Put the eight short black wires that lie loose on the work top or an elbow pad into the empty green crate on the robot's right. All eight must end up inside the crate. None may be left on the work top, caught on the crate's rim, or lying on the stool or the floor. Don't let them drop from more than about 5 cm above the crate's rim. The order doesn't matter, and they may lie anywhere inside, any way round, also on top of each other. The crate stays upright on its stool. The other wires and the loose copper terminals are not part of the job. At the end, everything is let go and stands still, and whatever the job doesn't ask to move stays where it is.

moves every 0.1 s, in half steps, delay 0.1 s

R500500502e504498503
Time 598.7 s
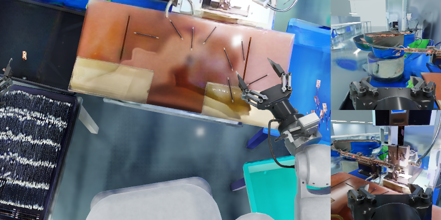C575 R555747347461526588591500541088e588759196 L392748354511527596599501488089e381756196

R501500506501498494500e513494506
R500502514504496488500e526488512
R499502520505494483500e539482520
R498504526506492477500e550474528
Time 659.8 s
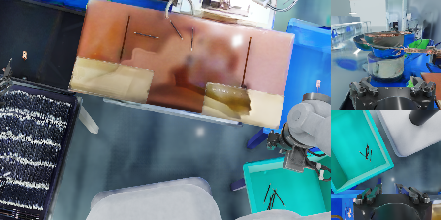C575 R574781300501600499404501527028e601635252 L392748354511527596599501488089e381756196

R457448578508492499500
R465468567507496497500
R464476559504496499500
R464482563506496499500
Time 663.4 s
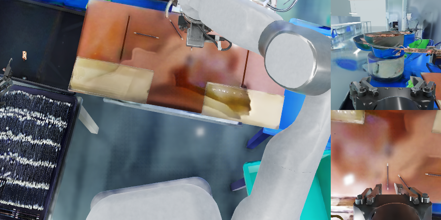C575 R521777384502598520401500510028e560648308 L392748354511527596599501488089e381756196

hold
hold
hold
R501518496502500498489
R499538492502500498489
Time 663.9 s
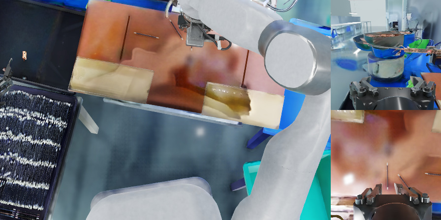C575 R521777385502598521401500510026e560649308 L392748354511527596599501488089e381756196

R498544486498498500492
R501538492
R502524500
R502516500
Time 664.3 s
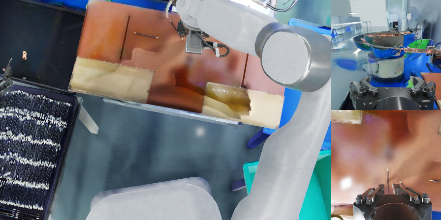C575 R521785383502598521400501509017e559652310 L392748354511527596599501488089e381756196

R500506502500502500483e508508503
R502504500500500500483e510508502
R500502500500500500491
hold
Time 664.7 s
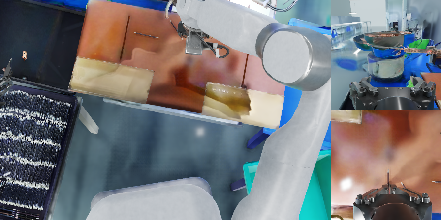C575 R521786383503598521400501510003e560653311 L392748354511527596599501488089e381756196

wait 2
R498486500
R498474500
R511446483
R524428465
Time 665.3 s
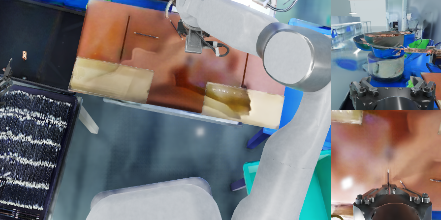C575 R521781382503598521400501510003e561651309 L392748354511527596599501488089e381756196

R520452475
R508488489
R503504494
hold
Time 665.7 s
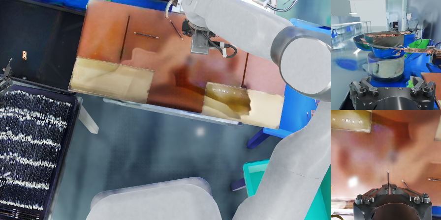C575 R523774379503598521400501510003e566645304 L392748354511527596599501488089e381756196

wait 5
R518498475
R534498451498500502497
R542496440496500501497
R538496439496500501497
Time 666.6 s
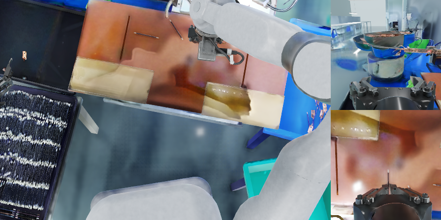C575 R528775373502598519401501510004e570644301 L392748354511527596599501488089e381756196

R538496439496500501497
R540498440496500501497
R540496440496500501497
R538496439
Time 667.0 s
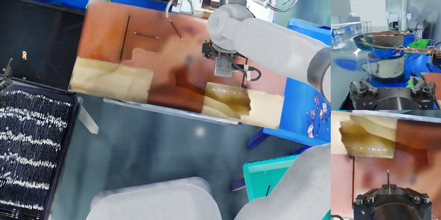C575 R538774359502599516401500511004e580641293 L392748354511527596599501488089e381756196

R538496439496498499497
R538498437494500499497
R538496441
R540496440496500501497
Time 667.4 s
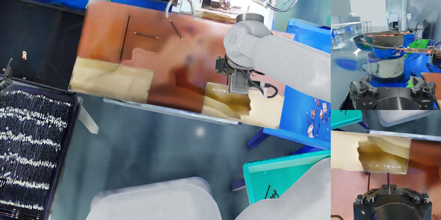C575 R546774347502599513401501511004e589639284 L392748354511527596599501488089e381756196

R538496439
R540496440496500501497
R538496437
R540496440496500501497
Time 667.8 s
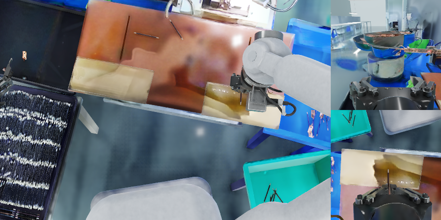C575 R554773336501599510401500511004e596639274 L392748354511527596599501488089e381756196

R536496439e523492443
R538498441496500501497e517488442
R538500439
R538500441496500501497
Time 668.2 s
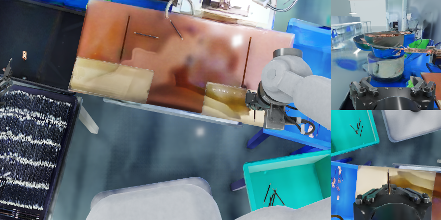C575 R563773322501600507401500511004e602638261 L392748354511527596599501488089e381756196

R536506439
R537512443496500501497e504488452
R534514441e492482460
R539520445496500499497
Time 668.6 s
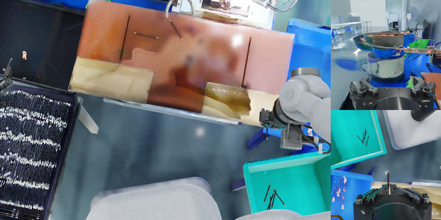C575 R571775310500600503401500511004e605638251 L392748354511527596599501488089e381756196

R535528443496500501497
R531532444496500501497
R528538450496500501497e492492499
R528544454496500501497e489492517
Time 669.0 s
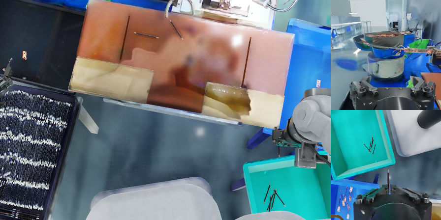C575 R578781301500600501401500511004e606638246 L392748354511527596599501488089e381756196

R532546450494500501497
R525552457494502501497
R522558463
R523560467496500501497e514526537
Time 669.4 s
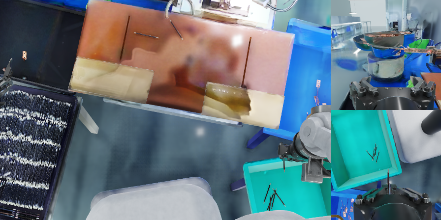C575 R584791292500600497401500511004e607639249 L392748354511527596599501488089e381756196

R519562469494500501497e518532541
R522564473
R517566472496500501497
R519566473494502501497
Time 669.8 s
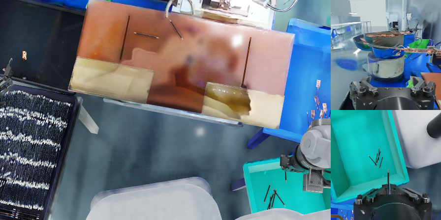C575 R588805285499600494401500511004e612649256 L392748354511527596599501488089e381756196

R520566477
R520564477496500501497
R520566475
R520566477496500499497
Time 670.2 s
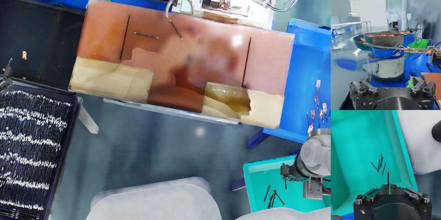C575 R591819280498600490401499511004e618661258 L392748354511527596599501488089e381756196

R518564477
R510538489498500500497
R511532492
R511536492498500500497
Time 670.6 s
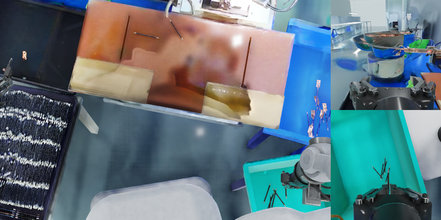C575 R594828276498599488401500511004e622670258 L392748354511527596599501488089e381756196

R510538489
R509528495
R507522497e504518503
R507518497
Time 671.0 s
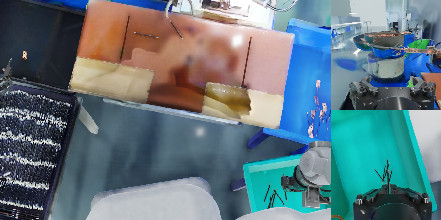C575 R595834273499599487401500512004e624676258 L392748354511527596599501488089e381756196

R504516499500500502497
R502514500
R504512501
R502510500
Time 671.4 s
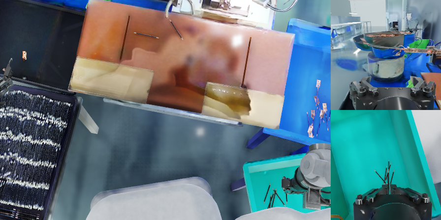C575 R596837272498599486401500512004e625679258 L392748354511527596599501488089e381756196

R502510500500500500525
R502510500500500500525
R502506502502500500520
R501502504502500500506
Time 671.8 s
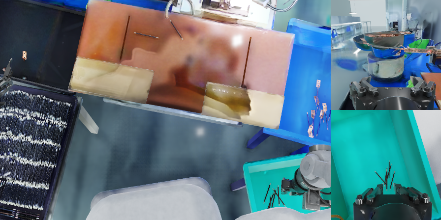C575 R597839272498599486401499512027e626681257 L392748354511527596599501488089e381756196

hold
hold
hold
R492474513
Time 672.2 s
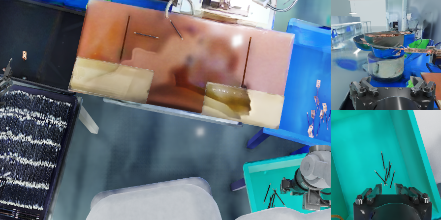C575 R597839272498599487401499512028e625680257 L392748354511527596599501488089e381756196

R482450525
R469420542506494501500
R460402548510488504500
R458394550510486504500
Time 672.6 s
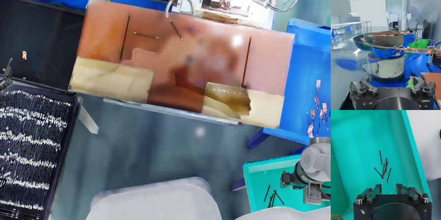C575 R593824279498599490400499508028e620667259 L392748354511527596599501488089e381756196

R456396546510488502500
R456396550510488502500
R456396550510488504500
R457396552510486504500e437408478
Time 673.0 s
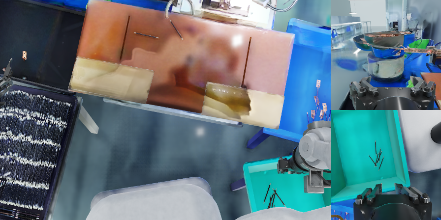C575 R585803288498600495400498500028e610647258 L392748354511527596599501488089e381756196

R458396550510486502500e431412473
R455402556512488502500
R450408561512488504500
R446418572512486502500e440448493
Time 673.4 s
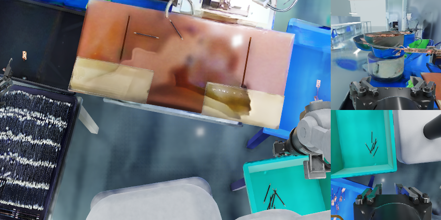C575 R578785298496600501400496492028e600633253 L392748354511527596599501488089e381756196

R442426582512488502500e433452512
R450450571508490501500
R458468562506490501500
R459476556506492501500e458482536
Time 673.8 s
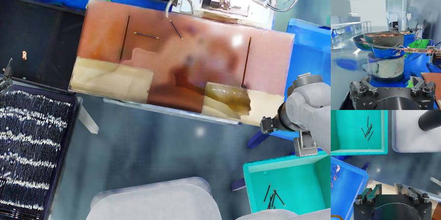C575 R566772313494600507401495484028e588625255 L392748354511527596599501488089e381756196

R458482560506492499500e446480544
R458490560506492499500
R456494560506492501500
R456498560506492501500e462498547
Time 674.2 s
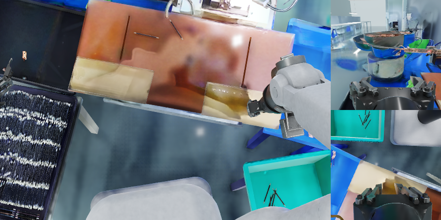C575 R558769323494599510402496479028e582623262 L392748354511527596599501488089e381756196

R456502562508492501500e455498552
R458504560506492501500
R456506560506494501500
R454506562506494501500
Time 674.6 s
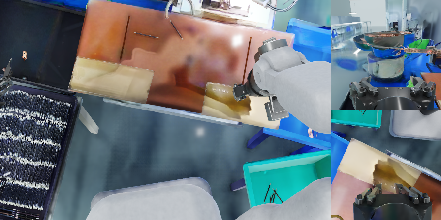C575 R549770337492599515404497473028e575624273 L392748354511527596599501488089e381756196

R456506560506492501500
R456506562508492501500
R456506562508492503500e461512544
R456508560506492503500e459512542
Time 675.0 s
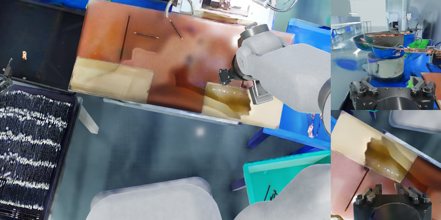C575 R540771348490598519405497468028e569627282 L392748354511527596599501488089e381756196

R458506562506494501500
R454506562506494501500
R454506562506492501500
R454506560506492501500
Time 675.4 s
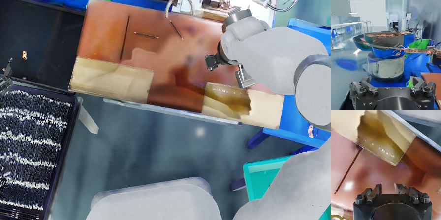C575 R531773360489597521407498463028e563630290 L392748354511527596599501488089e381756196

R454506562508492501500
R454504562508492503500
R454506560506494503500e492530535
R456506562506494501500e492532535
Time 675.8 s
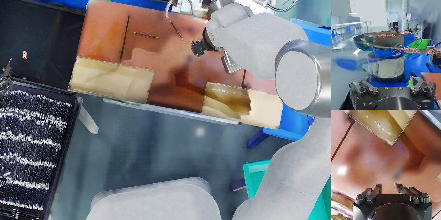C575 R522774372487596525409498458028e558635297 L392748354511527596599501488089e381756196

R454506562506492501500
R459504556506492501500
R464502547506494501500
R474502536e501524520
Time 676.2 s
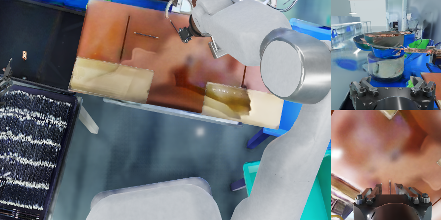C575 R514776383485595528411500454028e555641303 L392748354511527596599501488089e381756196

R477502529504496501500e507522517
R482502525
R485500520
R488500514
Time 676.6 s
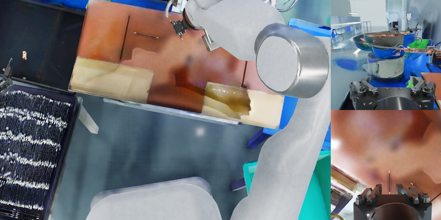C575 R511776387485594529412500452028e555644306 L392748354511527596599501488089e381756196

R488500512502498502500
R488500510e511512508
R488500512e511512508
R488500512502498500500
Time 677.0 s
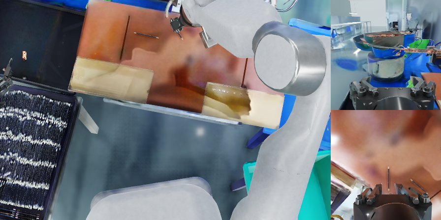C575 R509776390484594530412500452028e555646307 L392748354511527596599501488089e381756196

R490500511
R493498505
R497498504
hold
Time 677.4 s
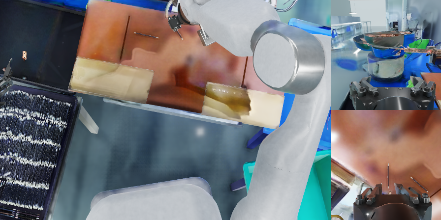C575 R508777391484594530413501451028e555647308 L392748354511527596599501488089e381756196

hold
hold
hold
R504518485500500500489
R513538470500500500489
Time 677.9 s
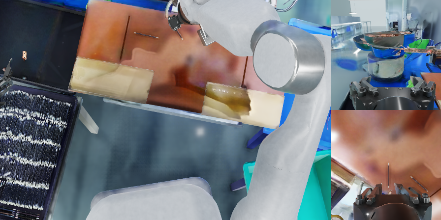C575 R508777391483594531413501451025e555647308 L392748354511527596599501488089e381756196

R513546472498500500492
R508540487
R502524498e513520510
R502514500e515516506
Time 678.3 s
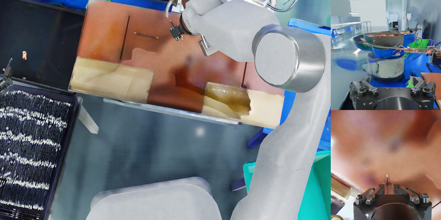C575 R510784387483594530413500451018e556649309 L392748354511527596599501488089e381756196

R500504502500500502482
R500504500500500500483
R502502498500500500491
hold
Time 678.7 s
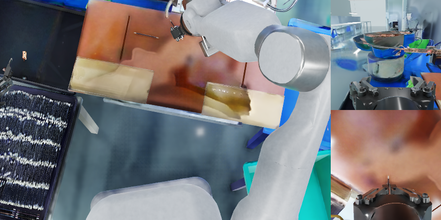C575 R510785388483594530413500451003e558651310 L392748354511527596599501488089e381756196

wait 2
R498488498
R498476498
R513448484
R527428468
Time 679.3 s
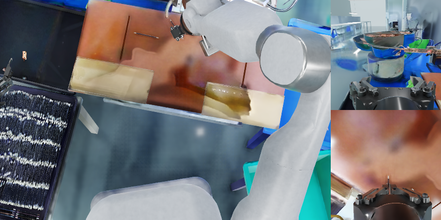C575 R510781386483594530413500450003e559648308 L392748354511527596599501488089e381756196

R522450477
R507484491
R503502496
hold
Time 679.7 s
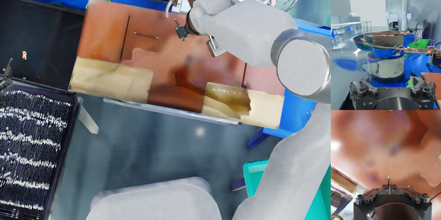C575 R513774383483594530413500451003e563643303 L392748354511527596599501488089e381756196

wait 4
R518498478498506500498
R534498453494512499498
R542498438494514501498
R540498438494514501498
